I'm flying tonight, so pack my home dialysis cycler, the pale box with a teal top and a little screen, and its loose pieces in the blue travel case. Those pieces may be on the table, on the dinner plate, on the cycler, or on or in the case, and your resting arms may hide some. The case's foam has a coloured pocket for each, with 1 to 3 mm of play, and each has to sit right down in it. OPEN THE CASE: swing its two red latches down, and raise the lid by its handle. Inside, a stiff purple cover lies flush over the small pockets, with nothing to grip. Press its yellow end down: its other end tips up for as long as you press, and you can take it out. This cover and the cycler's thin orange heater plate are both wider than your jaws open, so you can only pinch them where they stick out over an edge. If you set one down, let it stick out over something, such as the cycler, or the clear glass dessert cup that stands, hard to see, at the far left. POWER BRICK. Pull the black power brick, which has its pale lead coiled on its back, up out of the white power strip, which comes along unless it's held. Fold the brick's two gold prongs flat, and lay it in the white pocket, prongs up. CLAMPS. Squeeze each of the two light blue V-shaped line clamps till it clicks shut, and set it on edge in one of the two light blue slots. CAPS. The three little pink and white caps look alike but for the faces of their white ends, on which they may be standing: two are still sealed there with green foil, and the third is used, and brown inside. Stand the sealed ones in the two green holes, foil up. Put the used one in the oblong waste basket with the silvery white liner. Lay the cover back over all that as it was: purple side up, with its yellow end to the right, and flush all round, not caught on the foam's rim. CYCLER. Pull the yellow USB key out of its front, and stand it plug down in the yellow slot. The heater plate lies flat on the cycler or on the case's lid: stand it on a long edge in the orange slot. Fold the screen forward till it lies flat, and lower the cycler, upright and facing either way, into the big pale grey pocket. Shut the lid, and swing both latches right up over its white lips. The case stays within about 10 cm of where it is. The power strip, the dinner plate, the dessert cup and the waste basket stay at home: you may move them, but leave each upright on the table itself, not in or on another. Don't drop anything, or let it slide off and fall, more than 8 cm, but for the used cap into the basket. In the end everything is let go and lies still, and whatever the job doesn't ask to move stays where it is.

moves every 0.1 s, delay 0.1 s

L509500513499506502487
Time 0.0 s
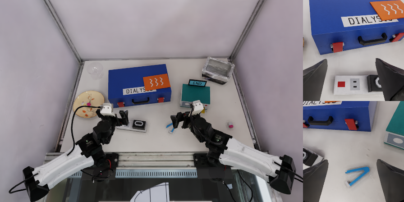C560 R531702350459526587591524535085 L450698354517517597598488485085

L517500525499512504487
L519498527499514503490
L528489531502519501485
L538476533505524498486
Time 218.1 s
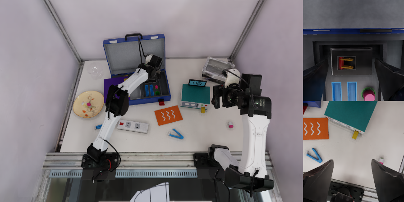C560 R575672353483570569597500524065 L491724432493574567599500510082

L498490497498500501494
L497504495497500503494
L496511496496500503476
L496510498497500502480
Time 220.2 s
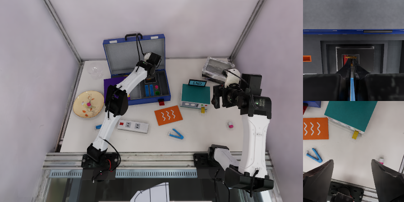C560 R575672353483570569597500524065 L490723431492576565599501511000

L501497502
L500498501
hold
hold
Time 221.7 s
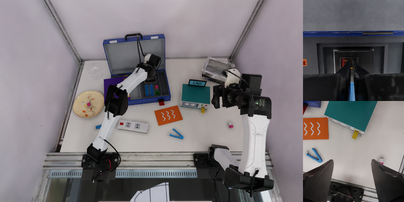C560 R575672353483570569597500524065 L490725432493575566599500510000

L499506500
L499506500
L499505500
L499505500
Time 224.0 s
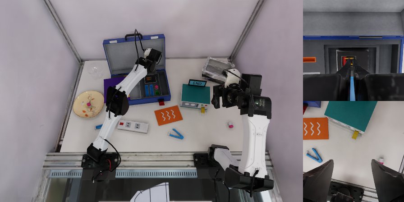C560 R575672353483570569597500524065 L490715433492573568599500511000

L500497497
L500497498
hold
L501504499
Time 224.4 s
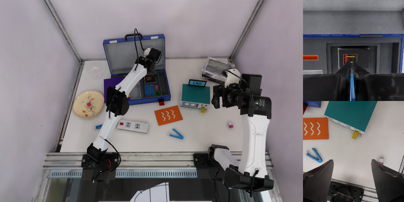C560 R575672353483570569597500524065 L490714432492573568599501510000

L501504499
L501504499
L501503499
L501503499
L501503499
L501503499
L500503499
L495491493499503500514
L490476488498505501506
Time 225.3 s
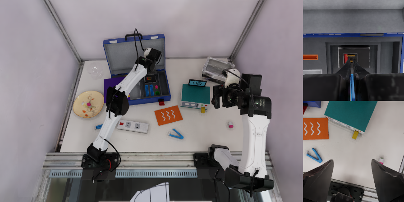C560 R575672353483570569597500524065 L490714432492574567599501510000

L482469480499510500509
L475455475502513499500
L470453470503516498500
L484452488508512495500
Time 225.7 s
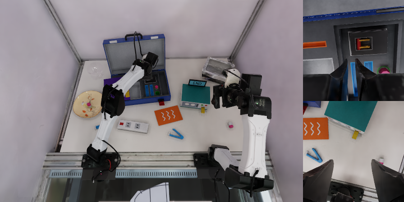C560 R575672353483570569597500524065 L482719422492582557600509500010

L489461492509513495507
L488475488506515496507
L480485475502517499505
L485479485504513498500
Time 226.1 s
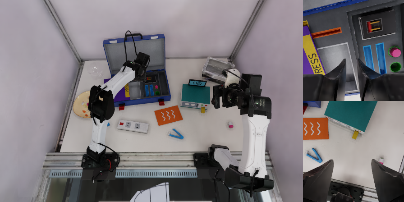C560 R575672353483570569597500524065 L475714414500583556599508488016

L485472488506514497507
L486472486506515497507
L479480476503518498505
L485480483504514498500
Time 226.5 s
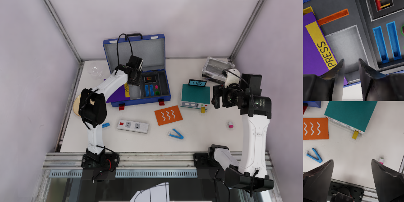C560 R575672353483570569597500524065 L467713407507584553597508475022

L485481484504514498508
L485484483504516498508
L479489474502518499506
L484487482503514498500
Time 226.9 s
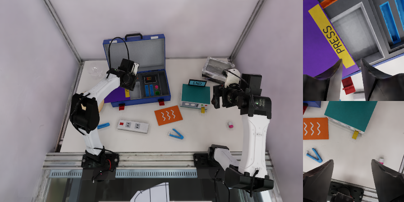C560 R575672353483570569597500524065 L461712400511586550593508465030

L484486483504515498507
L485488480503516499507
L479494471501519500505
L484491479502514499500
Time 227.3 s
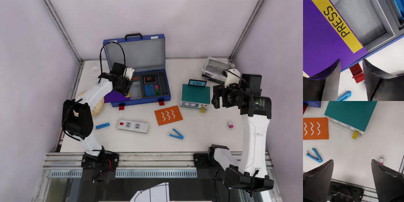C560 R575672353483570569597500524065 L453712393517587546588508453036

L483491477501515499508
L483494474500517500508
L477499465497519501505
L483498472498515500500
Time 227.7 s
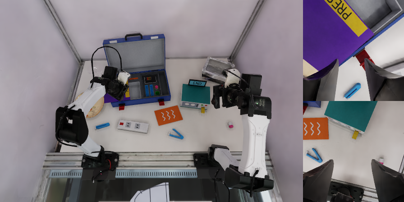C560 R575672353483570569597500524065 L445712385522588542580508441044

L483498471498516500500
L483500469497518500500
L477503463496519501500
L484500471497515500500
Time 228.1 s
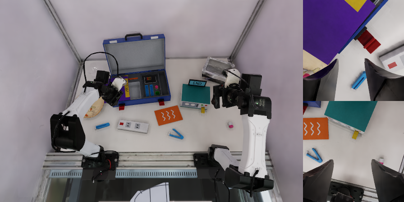C560 R575672353483570569597500524065 L437714377526590536572507431044

L485501470497516500500
L485503468497518500500
L478507461496519500500
L484504469496516499500
